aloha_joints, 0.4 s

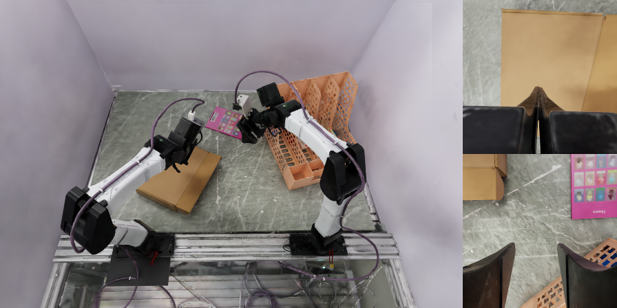R joints 27 106 93 -43 -24 -30, 377 -52 166, 27 60 -75, 91 -42 -1, 55. L joints -33 76 61 -42 -23 0, 289 194 160, 63 4 -77, -33 -89 -32, 0. Camera -186 43 943, 52 -4 -85, -1 -100 4
[-0.571, 1.325, 1.067, -0.735, -0.402, -0.002, 0.00, 0.469, 1.849, 1.618, -0.742, -0.425, -0.522, 0.61]

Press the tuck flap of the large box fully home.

[-0.258, 1.307, 0.963, -0.704, -0.029, 0.071, 0.00, 0.500, 1.825, 1.579, -0.703, -0.412, -0.490, 0.61]
